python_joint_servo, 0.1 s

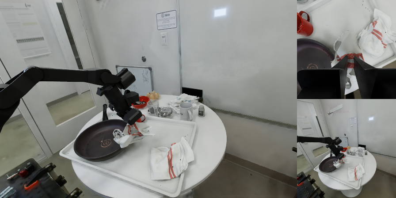R joints -12 130 110 -52 1 5, 500 -115 197, 29 -9 -95, -30 -95 0, 7. Camera 134 -527 554, 70 57 -43, 57 -81 -14
arm.servo_j([-0.218, 2.264, 1.918, -0.914, 0.023, 0.083])
arm.gripper.move(0.007)

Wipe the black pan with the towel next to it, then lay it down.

arm.servo_j([-0.213, 2.245, 1.924, -0.925, 0.028, 0.089])
arm.gripper.move(0.000)
